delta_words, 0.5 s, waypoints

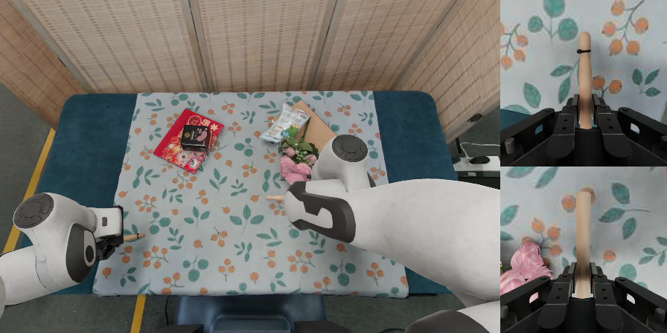R 184 812 251, -1 100 0, 0 0 -100, 15. L -399 812 124, -1 100 -1, 19 0 -98, 15. Camera 878, -1 92 40, 100 1 0

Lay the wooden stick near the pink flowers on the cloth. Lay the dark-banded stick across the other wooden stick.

R left 119 up 29 near 64 cw 3 tipright 1 close 15 L right 194 up 28 away 82 ccw 13 close 15
